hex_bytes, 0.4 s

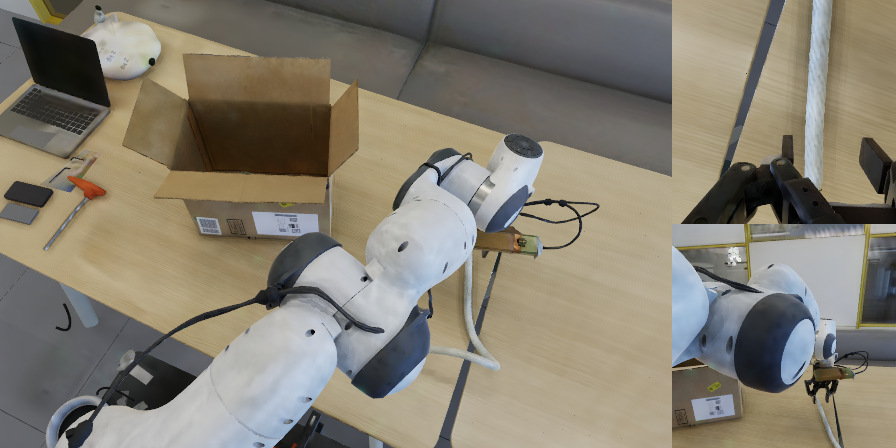R 313 971 537, -3 100 -7, -99 -2 11, 50. Camera 1043, 0 85 53, 100 0 0

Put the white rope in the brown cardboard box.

8047FA88F800800800691
